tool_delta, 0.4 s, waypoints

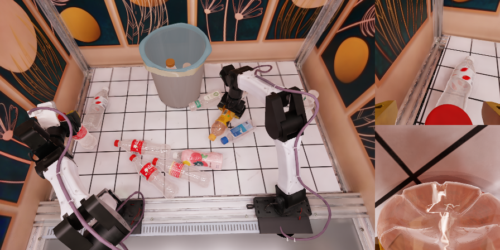R 174 820 517, -1 100 -1, 83 0 -56, 56. L -458 623 387, -27 34 90, 96 0 28, 65. Camera 855, -2 87 49, 100 2 0

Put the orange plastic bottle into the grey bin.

R465483423520484509489 L531509444497499502501
